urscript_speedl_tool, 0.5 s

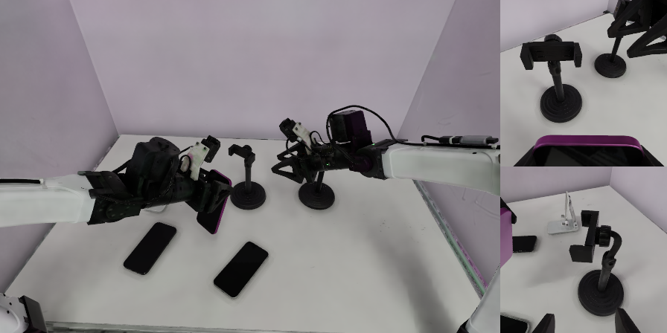R 78 443 530, -83 44 34, 39 3 92, 47. L -71 444 462, 63 46 62, 71 -3 -70, 71. Camera 645, 1 65 76, 100 -1 0

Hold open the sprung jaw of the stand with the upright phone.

speedl(in_tool([-0.001, -0.001, 0.000, 0.00, 0.00, 0.02]), a=5) # right
rq_move(127) # right
speedl(in_tool([-0.089, -0.014, 0.005, 0.15, -0.64, -0.19]), a=5) # left
rq_move(175) # left
